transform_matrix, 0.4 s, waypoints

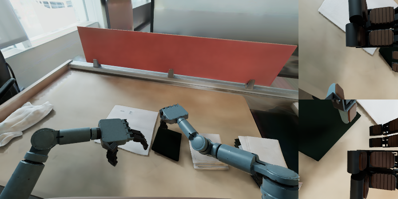R 589 -108 38, -11 2 -99, -99 10 11, 46, tips -73 -72 109, -82 -128 117, -59 -139 115, -14 -82 62, 5 -93 54. L 354 92 133, -19 19 -96, 68 -68 -27, 124, tips -81 55 119, -109 193 102, -83 205 98, -12 83 62, 8 92 53. Base. Camera 58 -1 677, 76 -1 -65, 0 -100 2
right matrix: -0.106 -0.988 -0.110 0.589 -0.994 0.105 0.015 -0.108 -0.004 0.111 -0.994 0.038; gripper: 0.046; thumb: -0.073 -0.072 0.109; index: -0.082 -0.128 0.117; middle: -0.059 -0.139 0.115; ring: -0.014 -0.082 0.062; little: 0.005 -0.093 0.054
left matrix: 0.704 0.685 -0.187 0.354 0.710 -0.678 0.189 0.092 0.003 -0.266 -0.964 0.133; gripper: 0.124; thumb: -0.081 0.055 0.119; index: -0.109 0.193 0.102; middle: -0.083 0.205 0.098; ring: -0.012 0.083 0.062; little: 0.008 0.092 0.053
base: 0.000 0.000 0.000

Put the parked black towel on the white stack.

right matrix: -0.220 -0.969 -0.109 0.587 -0.975 0.219 0.023 -0.097 0.002 0.111 -0.994 0.026; gripper: 0.047; little: 0.005 -0.092 0.053
left matrix: 0.694 0.693 -0.195 0.355 0.720 -0.667 0.191 0.092 0.003 -0.273 -0.962 0.133; thumb: -0.080 0.055 0.119; index: -0.108 0.193 0.102; middle: -0.082 0.203 0.099; ring: -0.012 0.082 0.061
